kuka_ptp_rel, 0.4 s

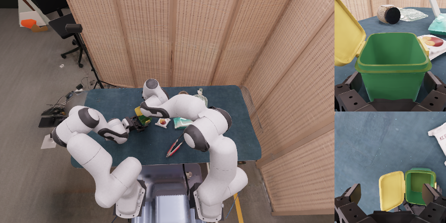R joints 28 26 10 -106 -10 149 55, 570 183 192, 26 17 -95, -79 -53 -31, 85. L joints 55 45 -33 -133 -92 130 131, 510 215 18, 56 -77 -29, -81 -59 -1, 85. Camera -147 33 1242, 53 0 -85, 4 -100 2

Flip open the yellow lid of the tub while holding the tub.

R: PTP_REL {A1 -2.97, A2 -3.99, A3 0.30, A4 -2.11, A5 2.48, A6 -6.13, A7 -4.32}
R: GRIP(85.0)
L: PTP_REL {A1 1.83, A2 -2.57, A3 1.35, A4 -1.89, A5 2.39, A6 -2.09, A7 -1.23}
